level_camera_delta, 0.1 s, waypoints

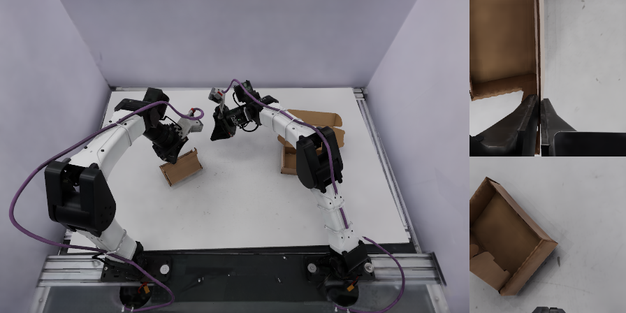R -79 749 535, -88 48 -5, 12 32 94, 0. L -197 721 423, 36 93 10, 55 -13 -82, 1. Camera 862, 0 86 51, 100 0 0

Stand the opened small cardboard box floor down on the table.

R456524507490498505500 L500500500500500501499
